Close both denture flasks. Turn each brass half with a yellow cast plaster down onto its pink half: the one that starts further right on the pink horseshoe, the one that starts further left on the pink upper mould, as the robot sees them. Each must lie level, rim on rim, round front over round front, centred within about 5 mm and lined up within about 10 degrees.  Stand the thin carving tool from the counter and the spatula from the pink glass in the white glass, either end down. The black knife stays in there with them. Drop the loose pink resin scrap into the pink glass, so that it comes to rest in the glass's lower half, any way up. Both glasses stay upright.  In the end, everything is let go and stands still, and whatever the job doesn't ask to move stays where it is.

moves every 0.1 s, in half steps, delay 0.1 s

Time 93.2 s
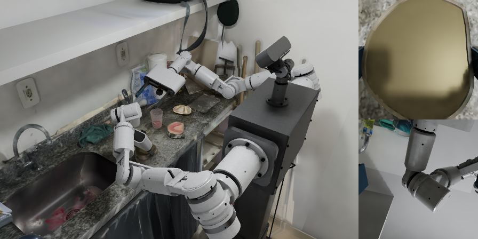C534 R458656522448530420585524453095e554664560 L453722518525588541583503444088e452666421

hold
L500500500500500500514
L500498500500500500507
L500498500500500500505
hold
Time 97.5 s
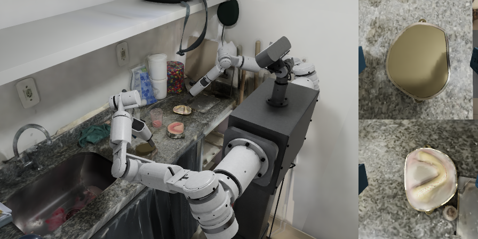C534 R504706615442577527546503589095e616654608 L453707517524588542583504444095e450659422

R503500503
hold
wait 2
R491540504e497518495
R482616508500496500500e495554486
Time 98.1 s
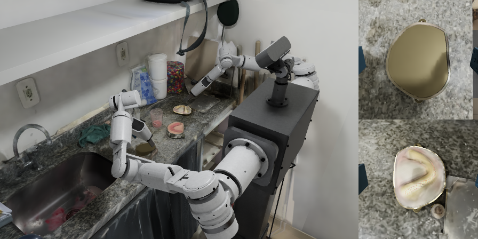C534 R504707617442576530545500589095e617654608 L453707517524588542583504444095e450659422

R487632503500494498500e496560483
R496566499e498530491
R500514498
hold
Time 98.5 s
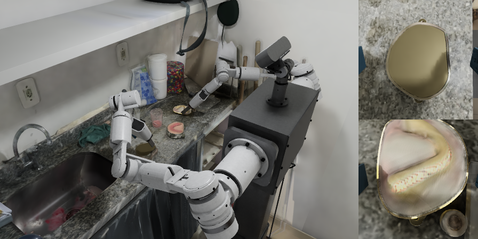C534 R503726617443577528543499590095e616662606 L453707517524588542583504444095e450659422

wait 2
R506506493e504502499
R519518480e515508499
R522520476e515508499
R511510488e506504499
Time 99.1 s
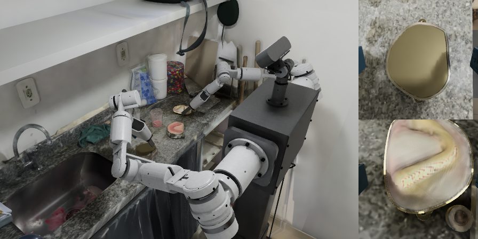C534 R504727614442576528543500590095e618662606 L453707517524588542583504444095e450659422

hold
hold
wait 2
R499504498
R499510494
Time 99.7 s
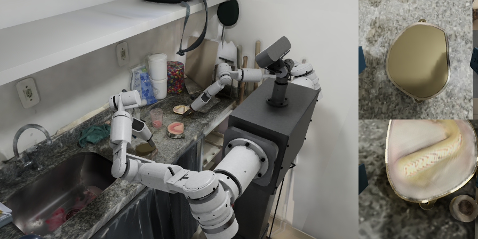C534 R505728614442576528543499590095e618663606 L453707517524588542583504444095e450659422

R490506489
R480502487
R484500490
R486500490
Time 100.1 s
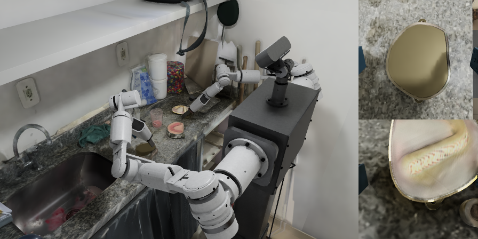C534 R503729612442576528543499590095e616664605 L453707517524588542583504444095e450659422

R486500490
R484500490
R489500493
R498494501
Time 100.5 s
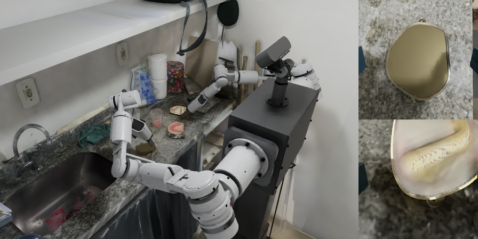C534 R500729610442576528543499590095e613665604 L453707517524588542583504444095e450659422

R504488509
R500492510500502500500
R496498509
R496498507500504500500
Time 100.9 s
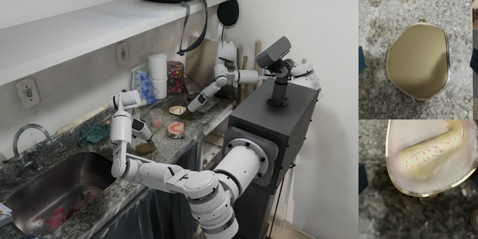C534 R500729611443577528544499590095e613664604 L453707517524588542583504444095e450659422

R495496505
R497498505
R497498505500502500500
R497498505
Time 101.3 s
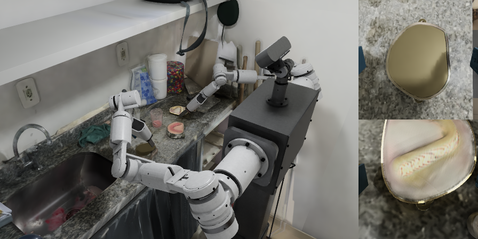C534 R500728612443577529545499589095e612664604 L453707517524588542583504444095e450659422

R497498503500502500500
R497498503
R497500503500502500500
R497500503
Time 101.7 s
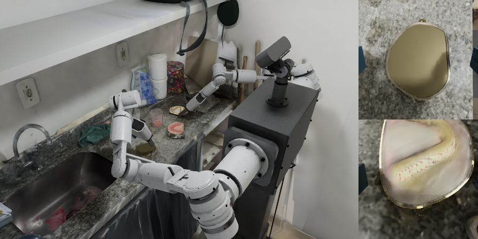C534 R499728613444577530546499589095e611664604 L453707517524588542583504444095e450659422

R497498503500502500500
R497498503
R497498503500502500500
R497498503
